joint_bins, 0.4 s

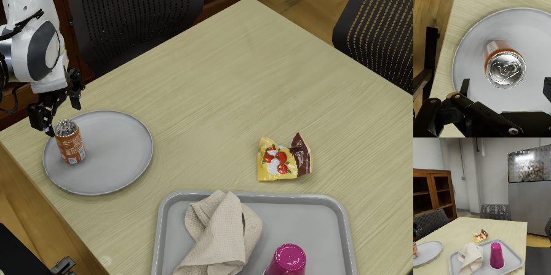R joints 36 20 2 -130 -1 150 114, 424 325 136, -1 0 -100, 98 22 0, 86. Camera 53 -414 977, 49 42 -76, 65 -76 0

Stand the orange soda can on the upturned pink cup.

128 129 128 129 128 128 128 255
